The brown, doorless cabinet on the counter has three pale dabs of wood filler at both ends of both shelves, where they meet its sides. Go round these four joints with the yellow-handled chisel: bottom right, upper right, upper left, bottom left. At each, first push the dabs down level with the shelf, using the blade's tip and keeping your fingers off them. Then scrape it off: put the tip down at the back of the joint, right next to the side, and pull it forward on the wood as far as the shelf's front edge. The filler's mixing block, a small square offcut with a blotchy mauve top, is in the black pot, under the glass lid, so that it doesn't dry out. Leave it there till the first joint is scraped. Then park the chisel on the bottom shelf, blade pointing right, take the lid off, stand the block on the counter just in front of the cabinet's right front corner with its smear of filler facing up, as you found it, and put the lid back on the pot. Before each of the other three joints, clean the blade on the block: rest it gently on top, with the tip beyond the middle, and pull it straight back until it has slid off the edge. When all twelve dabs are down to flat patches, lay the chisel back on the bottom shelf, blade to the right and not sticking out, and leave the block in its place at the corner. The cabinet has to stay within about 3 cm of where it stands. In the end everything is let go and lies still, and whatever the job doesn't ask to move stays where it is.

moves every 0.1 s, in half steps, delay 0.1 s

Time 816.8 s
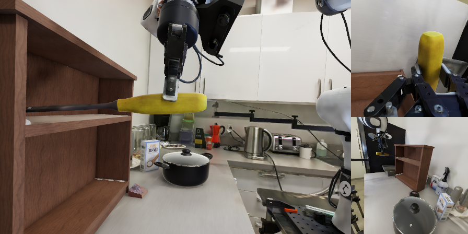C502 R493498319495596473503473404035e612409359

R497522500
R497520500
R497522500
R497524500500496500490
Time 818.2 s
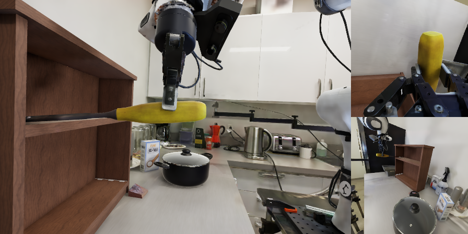C502 R493500318498596472502472404035e610409358

R445458510501496496490
R434474504500496494490
R431490496497492492490
R445518501501498496490
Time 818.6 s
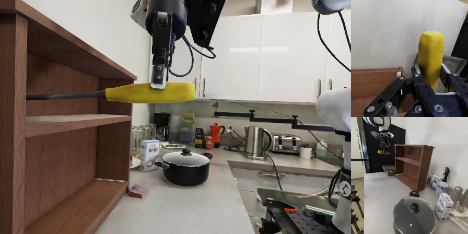C502 R488493319498596472502472404035e607410357

R462538513508502500490
R477536511506500500490
R486524506501498499490
R489516506
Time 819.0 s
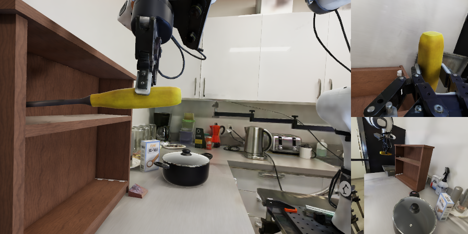C502 R483496318499596473502473404035e601412354

R489514506
R489516506500496497490
R489518506
R489520506
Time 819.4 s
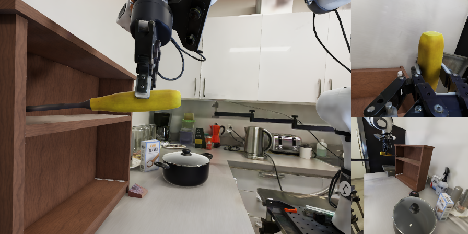C502 R483498318500596473501473404035e601412354

R490520504
R490520504
R500500500500500500490
R500500500
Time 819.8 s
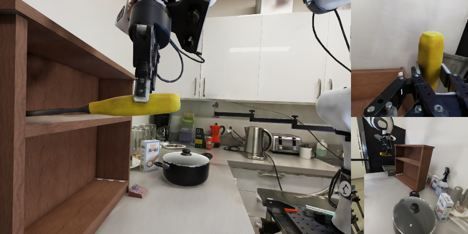C502 R483499318501596473501473404035e600412353

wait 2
R500492500497496500490
R497484500494492500490
R494488508499496504490
R493496518506502506490
R496502513503500503490
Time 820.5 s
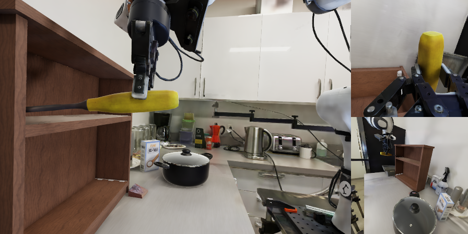C502 R482497318500596473502473404035e600412353

R497504508500496500490
R499508507
R499512507
R499516507500496497490
R499520507
R499522507
R499524507
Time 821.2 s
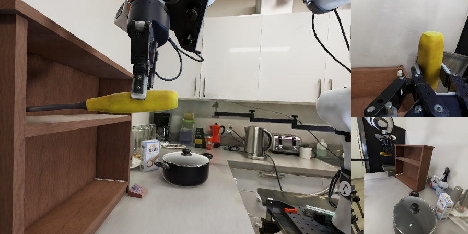C502 R482498318500596473501473404035e599412353

R496524507499496496490
R496524507
R496524507
R496524507
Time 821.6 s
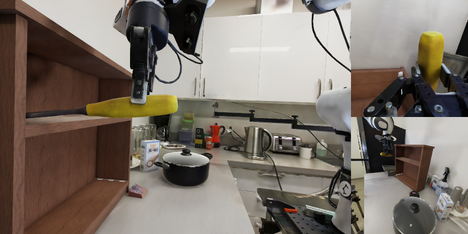C502 R482500318501596473501473404035e599413353

R500500500500500500490
R500500500
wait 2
R494490508
R486480517500498503490
R462472518
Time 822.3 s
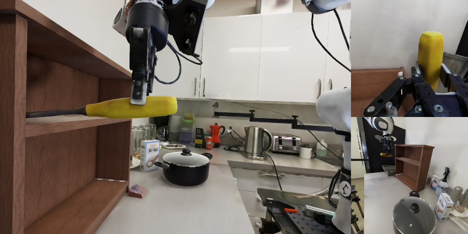C502 R481500318501596473501473404035e598413353

R442466518
R434476510499494496490
R429488500496490493490
R443518503501496496490
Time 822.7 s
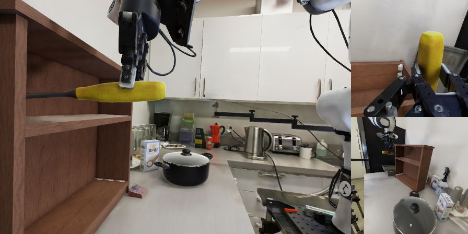C502 R475493320500596472502472404035e595414352

R459540513507502501490
R477540508504500499490
R484528504500496497490
R489518503
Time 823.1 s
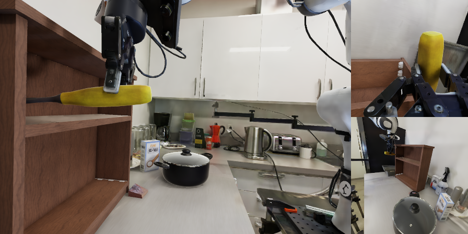C502 R471497320501596473501473404035e590417350

R489516503
R490518504
R492520506500496497490
R492522506
